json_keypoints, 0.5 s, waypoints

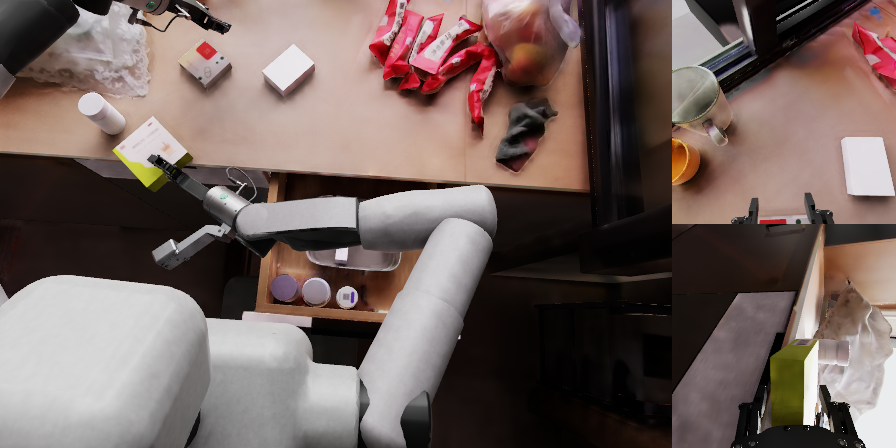R 354 185 21, 48 82 -30, 21 23 95, 57. L 636 109 95, 42 -32 -85, -61 -79 -1, 51. Camera 108 -161 759, 22 2 -98, 7 -100 0
{"right": {"points": [295.5, 86.3, 57.3, 345.6, 176.1, -15.5, 361.7, 193.5, 57.8]}, "left": {"points": [585.2, 147.8, 196.4, 613.9, 81.3, 94.3, 657.7, 137.6, 94.9]}}

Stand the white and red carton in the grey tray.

{"right": {"points": [301.5, 99.4, 53.5, 350.9, 189.4, -19.8, 367.4, 207.0, 54.0]}, "left": {"points": [585.2, 148.0, 196.3, 614.4, 82.0, 94.3, 657.2, 137.0, 94.8]}}
